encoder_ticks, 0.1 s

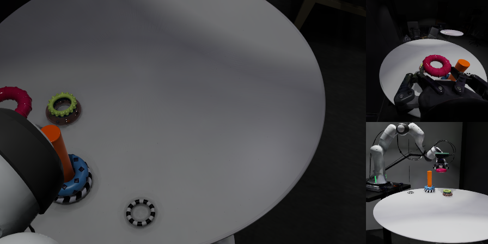R joints 29 35 4 -100 -71 103 -45, 646 145 196, 42 -81 -41, -88 -47 1, 86. Camera -2 -7 938, 55 -19 -81, -34 -94 -1
2379,2446,2093,911,1239,3217,1538,86

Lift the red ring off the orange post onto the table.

2395,2623,2085,1071,1241,3195,1563,47
